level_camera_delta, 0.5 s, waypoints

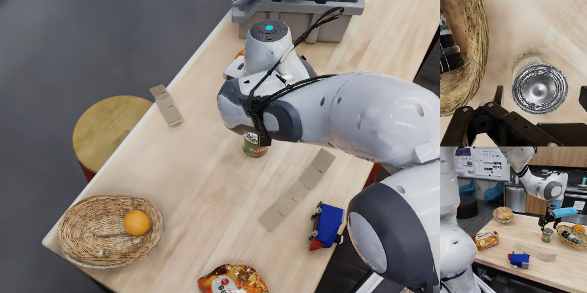R 93 913 575, 1 100 1, 13 0 -99, 88. Camera 997, 0 87 50, 100 0 0

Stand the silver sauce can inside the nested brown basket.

R497525499499501501499
